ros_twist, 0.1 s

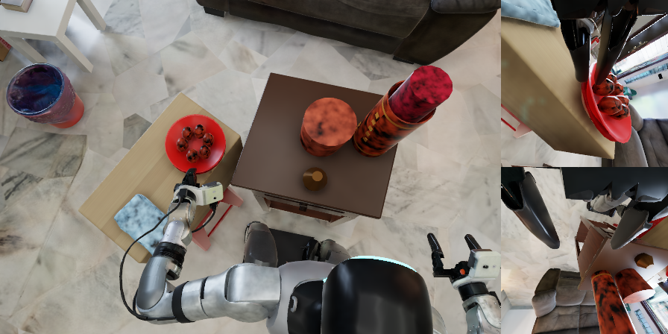R 172 -276 882, 88 18 -43, -19 98 1, 78. L 225 347 773, 71 16 -69, 67 15 73, 12. Camera 55 148 1609, 26 6 -96, 20 -98 -1

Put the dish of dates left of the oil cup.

right_twist: {linear: {x: 0.000, y: 0.000, z: 0.000}, angular: {x: 0.00, y: 0.00, z: 0.00}}
right_gripper: {position: 0.078}
left_twist: {linear: {x: 0.013, y: 0.000, z: -0.007}, angular: {x: 0.00, y: 0.00, z: 0.00}}
left_gripper: {position: 0.012}
